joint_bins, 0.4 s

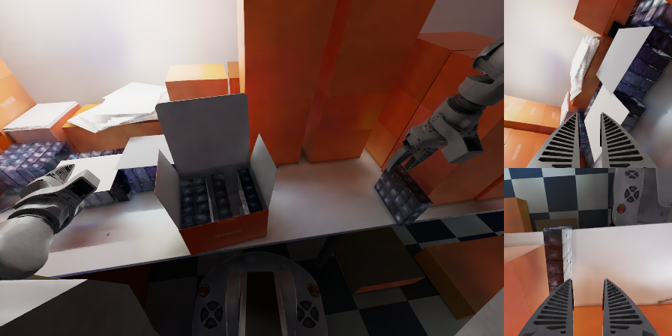R joints 48 -79 -124 -93 -64 70 21, 351 -444 229, 21 1 -98, -9 100 0, 54. L joints 133 40 -29 -154 16 54 4, 270 503 284, 85 41 -34, -14 -44 -88, 36. Base. Head 0 44. Camera -116 25 682, 71 0 -70, 0 -100 -1

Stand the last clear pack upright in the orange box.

140 129 106 148 85 124 78 117 128 128 128 128 128 128 128 77 128 128 128 128 128
